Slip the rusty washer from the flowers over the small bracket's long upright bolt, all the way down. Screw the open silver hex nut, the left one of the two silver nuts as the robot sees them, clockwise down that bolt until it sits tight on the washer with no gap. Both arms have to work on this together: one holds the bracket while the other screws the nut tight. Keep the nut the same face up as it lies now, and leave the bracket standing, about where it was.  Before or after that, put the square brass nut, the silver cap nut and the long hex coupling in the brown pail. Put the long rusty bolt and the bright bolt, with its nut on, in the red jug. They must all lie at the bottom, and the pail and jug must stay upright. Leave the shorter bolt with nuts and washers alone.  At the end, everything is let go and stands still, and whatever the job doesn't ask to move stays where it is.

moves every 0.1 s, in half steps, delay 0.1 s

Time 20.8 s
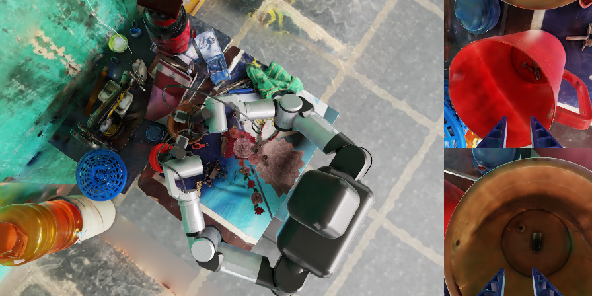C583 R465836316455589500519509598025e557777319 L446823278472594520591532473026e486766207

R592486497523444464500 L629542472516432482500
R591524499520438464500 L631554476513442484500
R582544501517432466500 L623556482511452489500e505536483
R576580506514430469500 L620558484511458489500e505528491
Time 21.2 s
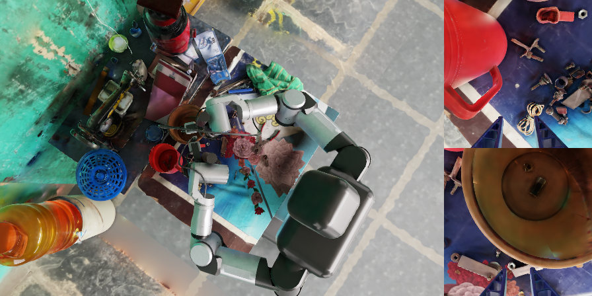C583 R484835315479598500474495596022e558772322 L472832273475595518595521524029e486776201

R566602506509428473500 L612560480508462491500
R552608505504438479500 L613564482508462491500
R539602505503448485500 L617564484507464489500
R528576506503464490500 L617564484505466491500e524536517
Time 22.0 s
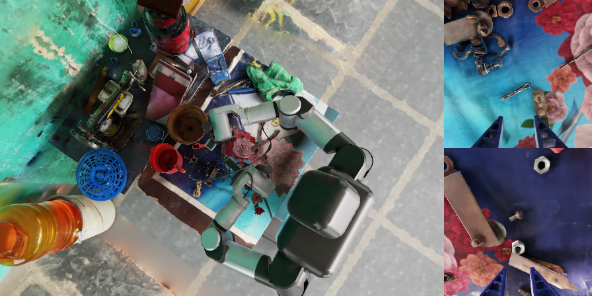C583 R499864317500600500420500560022e560782320 L519858267477596516565503576029e495793205

L561532490502482496500e516506520
L529516495502492499500e501488517
L506504501
hold
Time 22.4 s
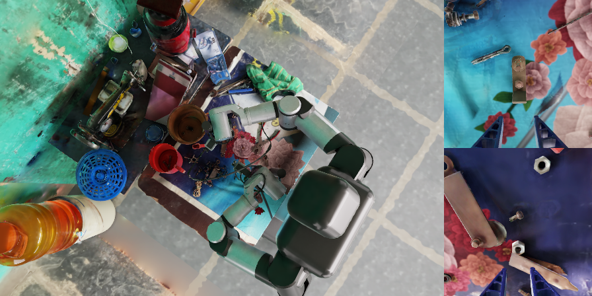C583 R499864317500600500420500560022e560782319 L529864265478596515557500582029e499797208

hold
hold
R500514503500502500500 L497518505
R500526503500504500500 L492540509
R503538500500506500500 L491546505
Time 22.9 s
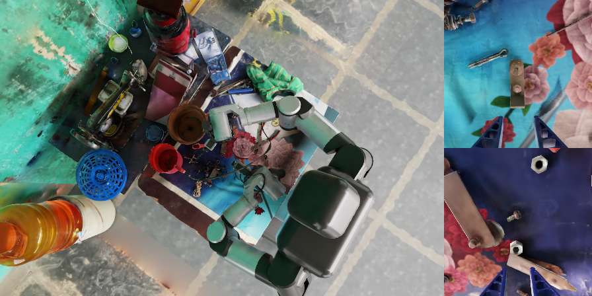C583 R499865317500600500420500560022e560782319 L528866266478596516557499582029e499797208

R504544499 L496540501e496490508
R504538499 L500522500e491482512
R504530499 L494506499
R503516500 L498500501500498500471
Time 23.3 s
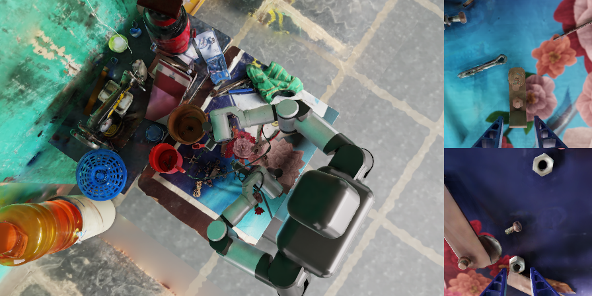C583 R499873317500600500422500562022e560785317 L528872266478596516557500582029e499796208

R502508499 L500500500499498498471
R500504500 L502500499499498498485
L502500499500500500487
L500500500500500500487
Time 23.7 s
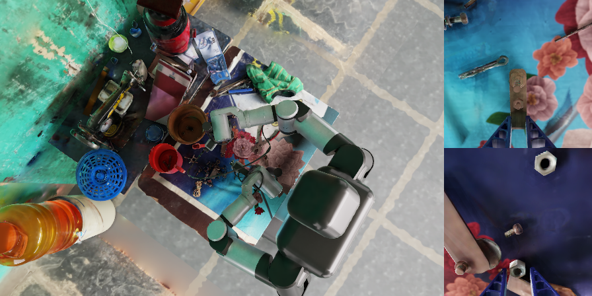C583 R499874317500600500422500562022e559785316 L527872266478596515556500583015e499796209

L500500500500500500487
R502502499500500500478
R502502499500500500478
R502502499500500500489
R500502500500500500489
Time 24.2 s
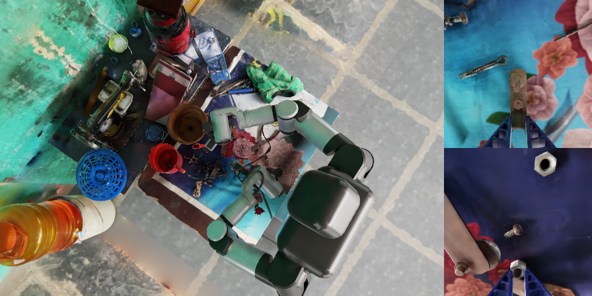C583 R499874317500600500422500562012e560785317 L527872266478596515556500583015e499796208

R500502500500500500489
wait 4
R500476500 L499500498500514500490
R499452498500502500490 L498500497500530500490
R484412492505524509490 L495500494500542500490
R474386483509544518490 L494498492500546500490
R459376474511558530490 L494498492498546501490
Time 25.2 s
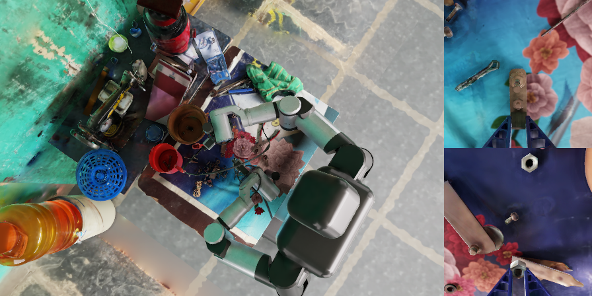C583 R498862316497600503432496573012e561782320 L527872266483596520575500567015e495793206

R451376470511570537490 L493500495500548500490
R434390488507572541490 L492500496500548500490
R420406505503572543490 L491500495500548500490
R404440533498568542490 L493500495500542500490e487488480
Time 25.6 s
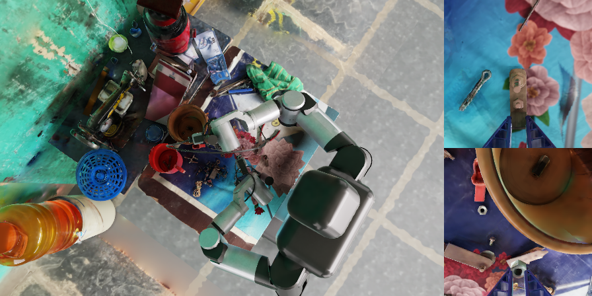C583 R486839313475595517483479596012e560776322 L525872265491596525594500535015e491788202

R387464554495562542490 L492500496500534500490e491494482
R402514562495550532490 L499500498502516499490
R417550550494534525490
R451582538496518511490 L502500499500500500514
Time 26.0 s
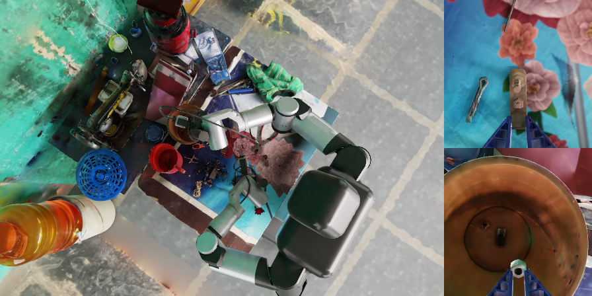C583 R464836323458587527528484595012e554776315 L524872264495596526599500517015e489786199

R475596527498506501490 L502500499500502500514
R486584518 L502500499500502500510
R491566515
R495532509 L498500501512500503500
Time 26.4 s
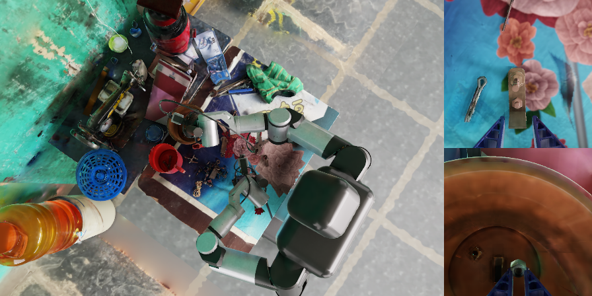C583 R458854327457586528533486593012e550780307 L524872264496596526599500516027e489787198

R499504506 L498500501527500505500
R496492501501500502518 L506504495537500504500
R497494500501500502518 L509504495542500505500
R498496501500502500513 L513506490539502505500
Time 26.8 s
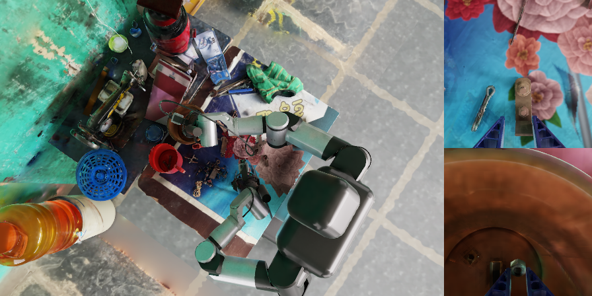C583 R458857328457586529533486593021e548781304 L523872266491587548599501517027e489790187

L508506491539502505500
R499496498 L507506492542500505500
L507508489542498505500e556546397
L506510488539500505500
